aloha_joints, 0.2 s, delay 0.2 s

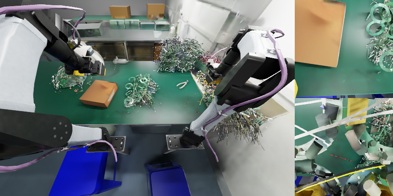R joints -32 103 108 -92 0 -33, 279 -404 211, 3 -2 -100, 2 -100 2, 29. L joints 12 77 97 -84 7 12, 270 264 297, 44 -3 -90, -4 -100 1, 93. Camera -85 -1 552, 61 -2 -80, -3 -100 1
[0.203, 1.340, 1.687, -1.471, 0.121, 0.208, 1.00, -0.555, 1.801, 1.877, -1.605, -0.001, -0.576, 0.31]

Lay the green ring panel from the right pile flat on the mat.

[0.203, 1.340, 1.687, -1.471, 0.121, 0.208, 1.00, -0.382, 1.801, 1.811, -1.576, -0.004, -0.374, 0.25]
